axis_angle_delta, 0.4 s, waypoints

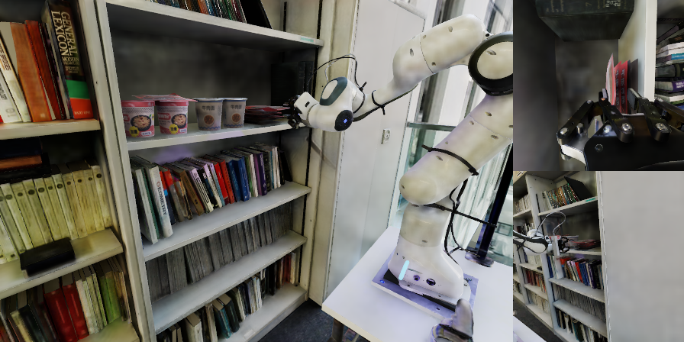R 571 -29 509, 94 -34 2, 1 -2 -100, 42. Camera -110 861 601, 66 -69 -31, -72 -69 1

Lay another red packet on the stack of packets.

position: -1.4 -1.1 0.0; rotation: 0.62 0.65 0.44 1.1; gripper: 2.2
